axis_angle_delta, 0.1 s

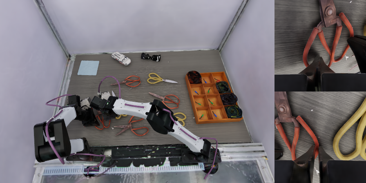R 212 199 18, 34 24 -91, 37 -93 -10, 5. L 176 265 16, 26 -38 -89, 22 -87 43, 0. Camera -169 -4 955, 51 3 -86, 2 -100 -3

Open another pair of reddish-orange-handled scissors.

right position: -0.2 0.0 0.6; rotation: -0.40 0.91 -0.09 0.3; gripper: 0.0
left position: -0.9 0.4 0.0; rotation: -0.37 0.45 -0.81 1.3
